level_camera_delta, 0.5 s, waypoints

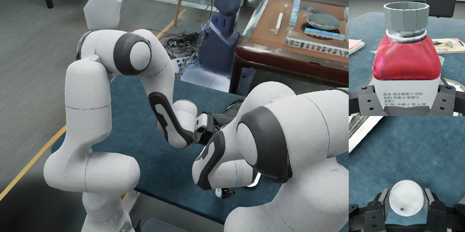R 176 952 564, 1 100 -1, 29 -1 -96, 38. L 243 908 738, 93 34 -10, -11 0 -99, 55. Camera 1012, 0 71 71, 100 0 0

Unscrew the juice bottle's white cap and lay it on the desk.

R499528500501502501462 L500500500500500500460
